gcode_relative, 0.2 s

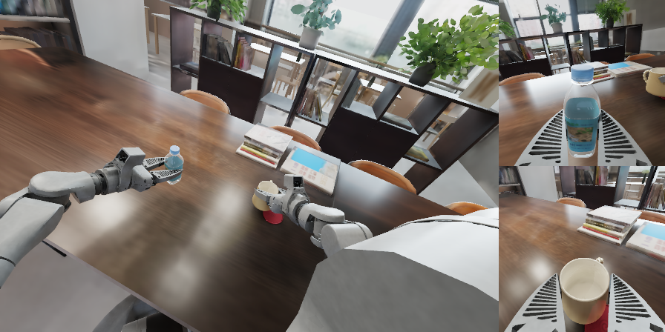R 312 -407 111, 82 -13 -56, -16 -99 0, 88. L 476 -79 137, 50 -81 -29, -86 -49 -12, 58. Base. Head -27 41. Camera -108 -2 649, 65 -44 -61, -39 -89 23

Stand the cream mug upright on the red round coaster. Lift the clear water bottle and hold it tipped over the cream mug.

T1 G91 G1 X-14.0 Y-11.8 Z-1.8 A0.1 B0.2 C-1.0 S47.5
T2 G91 G1 X-1.4 Y-7.2 Z3.4 A0.1 B-1.4 C-0.3 S17.1
